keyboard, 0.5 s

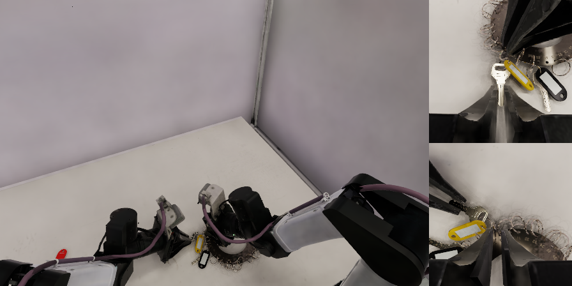R -15 681 408, -73 53 44, 51 0 86, 12. L -73 685 386, 81 33 49, 53 -2 -85, 6. Camera 714, 0 66 75, 100 0 0

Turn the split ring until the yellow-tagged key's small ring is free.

R> d6 f6 s5 k7 l11 x1 L> x6
